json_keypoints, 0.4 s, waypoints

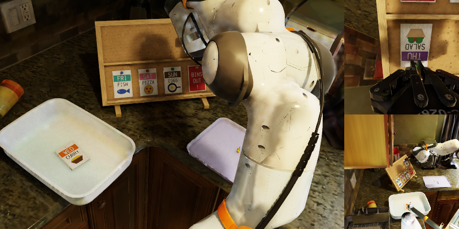R 817 24 227, 80 17 -57, -20 98 1, 8. Camera -255 192 837, 73 -8 -68, -4 -100 8
{"arm": {"points": [720.5, 4.0, 295.5, 819.8, 10.2, 226.9, 814.3, 37.6, 227.2]}}

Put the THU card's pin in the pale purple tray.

{"arm": {"points": [710.4, -0.1, 301.1, 808.2, 11.4, 231.8, 804.1, 31.0, 232.2]}}
